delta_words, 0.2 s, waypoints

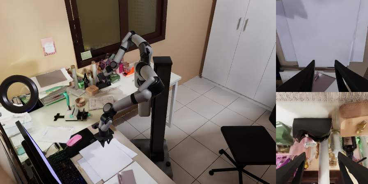R -332 981 1642, -34 79 52, -83 1 -56, 59. L -200 971 855, 0 100 0, 75 0 67, 35. Base. Camera 1111, 0 56 83, 100 0 0

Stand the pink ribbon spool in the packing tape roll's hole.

R left 12 up 9 away 17 tipaway 2 ccw 3 tipleft 3 open 1 L right 0 open 1 B500500500
